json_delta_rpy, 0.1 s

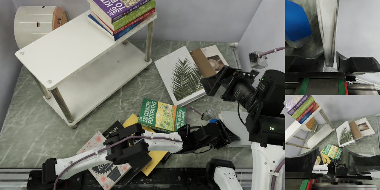R 235 -251 357, 89 34 -31, 20 -89 -41, 86. L 156 -408 52, 35 -89 -30, 4 -31 95, 35. Camera -180 6 957, 52 -4 -86, -1 -100 4

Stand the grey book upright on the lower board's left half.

{"left": {"rotation": {"roll": -0.1, "pitch": 0.1, "yaw": 0.0}, "grip": 0.18}}
